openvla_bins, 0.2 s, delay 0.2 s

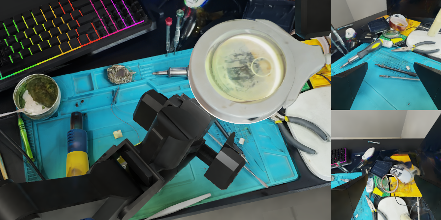R 255 -161 696, -12 -37 92, 99 -14 8, 86. L 71 18 795, 54 -39 75, 77 59 -24, 86. Camera 792, 1 -45 -89

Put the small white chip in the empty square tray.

128 128 128 128 128 128 255 137 136 132 128 139 119 255
